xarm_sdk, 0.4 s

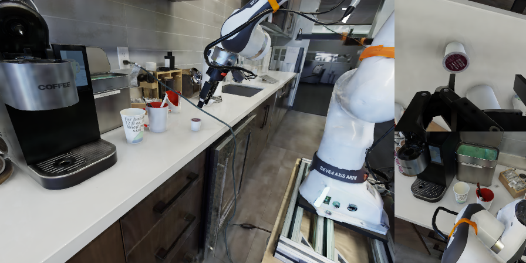R 475 -10 129, 30 16 -94, -28 96 7, 75. Camera 80 629 342, 50 -77 -41, -82 -56 6
arm.set_servo_cartesian([475.0, -10.1, 129.2, 175.5, 19.3, -165.0])
arm.set_gripper_position(722)

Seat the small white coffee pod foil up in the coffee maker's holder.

arm.set_servo_cartesian([484.8, -30.9, 111.2, 178.4, 23.2, -162.8])
arm.set_gripper_position(724)
